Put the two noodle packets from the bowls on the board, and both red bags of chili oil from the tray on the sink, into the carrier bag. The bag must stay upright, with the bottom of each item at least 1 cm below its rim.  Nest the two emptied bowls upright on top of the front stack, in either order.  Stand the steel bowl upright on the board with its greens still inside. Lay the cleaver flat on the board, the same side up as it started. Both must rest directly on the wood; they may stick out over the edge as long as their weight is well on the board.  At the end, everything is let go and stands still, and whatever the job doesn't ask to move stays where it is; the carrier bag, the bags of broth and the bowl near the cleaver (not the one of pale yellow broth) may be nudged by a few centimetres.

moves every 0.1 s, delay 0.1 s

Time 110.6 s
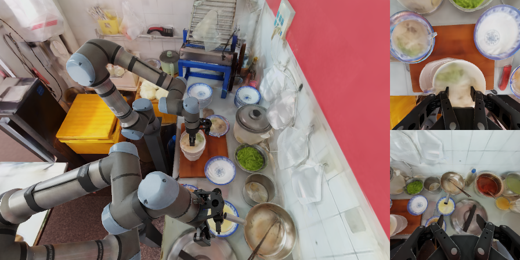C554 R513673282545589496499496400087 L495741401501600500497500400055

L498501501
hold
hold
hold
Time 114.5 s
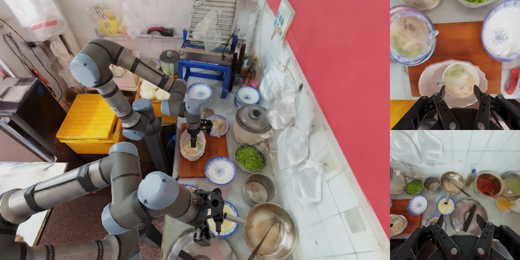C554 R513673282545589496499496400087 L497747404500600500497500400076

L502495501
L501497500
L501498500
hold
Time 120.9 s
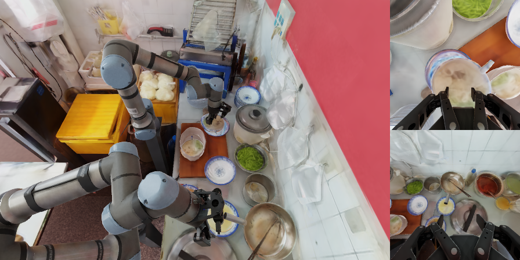C554 R513673282545589496499496400087 L525744439500600500446500416055

L494492496
L497496498
L499498499
hold
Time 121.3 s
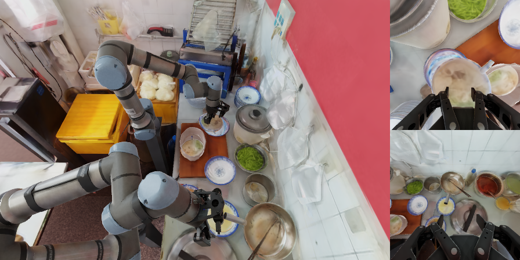C554 R513673282545589496499496400087 L523741438500600500446500416055

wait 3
L498500499500498500490
L493500494500495500490
L484499487500490500490
L474498479500485500490
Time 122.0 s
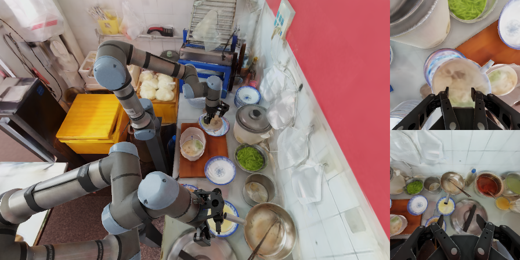C554 R513673282545589496499496400087 L522741437500600500447500415055

L464498472500479500490
L456499467500475500490
L450500465500472500490
L447501465500470500490
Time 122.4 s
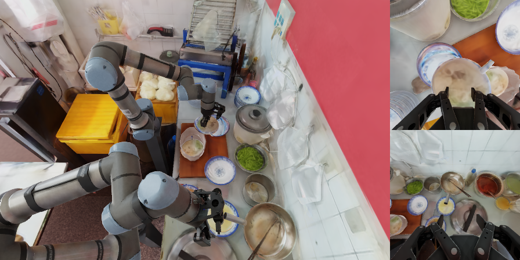C554 R513673282545589496499496400087 L514741431500600500461500408055

L448502467500471500490
L451503471500473500490
L458504477500477500490
L468504483500482500490
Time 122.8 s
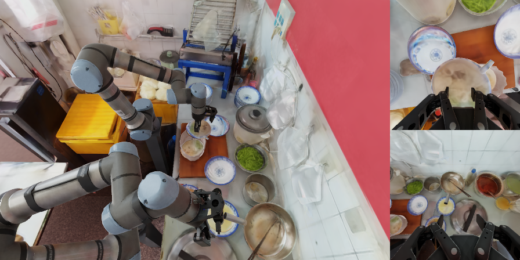C554 R513673282545589496499496400087 L502741423500600500485500401055

L479503489500488500490
L488502494500493500490
L493501497500497500490
L497501499
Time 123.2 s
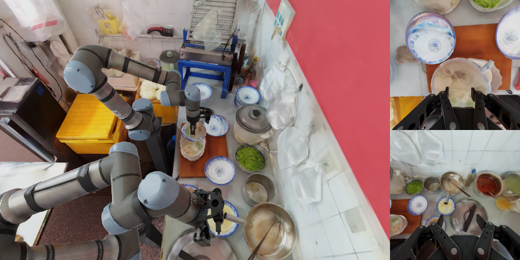C554 R513673282545589496499496400087 L496741420501600500497500400055

L498501499
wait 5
L501505501
L501511501
L500517501
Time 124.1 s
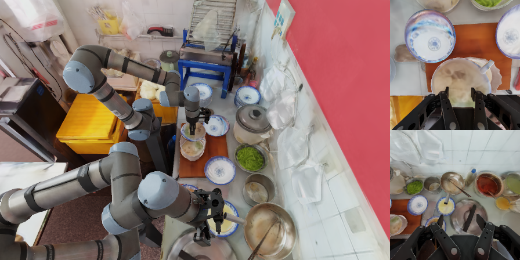C554 R513673282545589496499496400087 L495742419501600500497500400055

L500521501
L500523500
L500524500
L500524500
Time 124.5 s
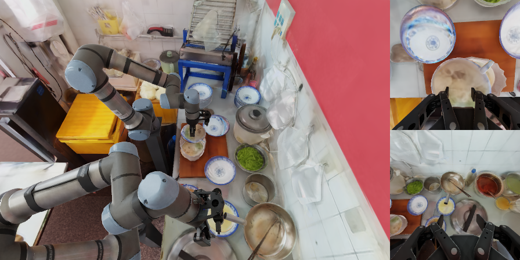C554 R513673282545589496499496400087 L495747420501600500497500400055

L500524500
L500524500
L500524500
L500524500
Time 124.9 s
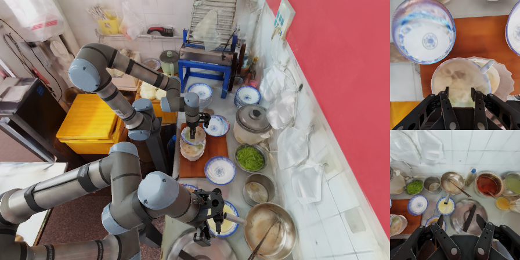C554 R513673282545589496499496400087 L495752420501600500497500400055

L500524500
L500520500
L500516500
L500511500
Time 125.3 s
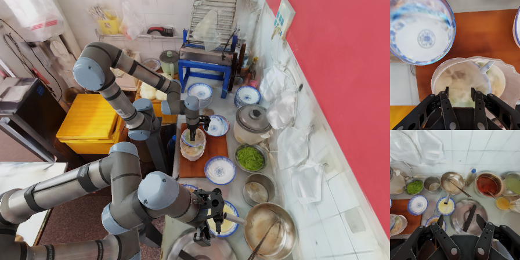C554 R513673282545589496499496400087 L495758419501600500497500400055

L500507500
L500504500500500500514
L500502500500500500514
L500501500500500500514
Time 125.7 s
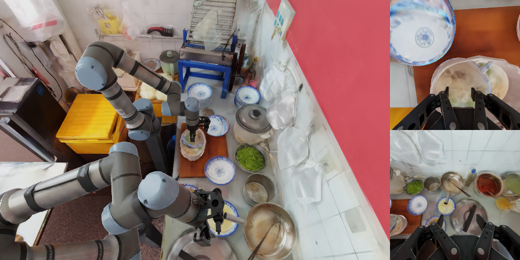C554 R513673282545589496499496400087 L495760419501600500497500400055

L500501500500500500514
L500500500500500501513
hold
hold
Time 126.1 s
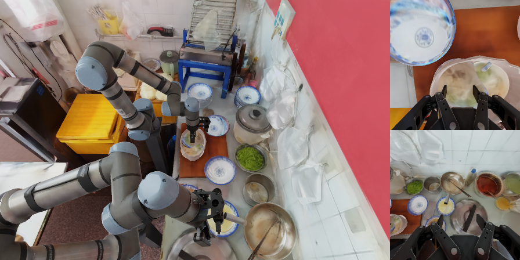C554 R513673282545589496499496400087 L495760419500600500497500400069

hold
hold
hold
hold
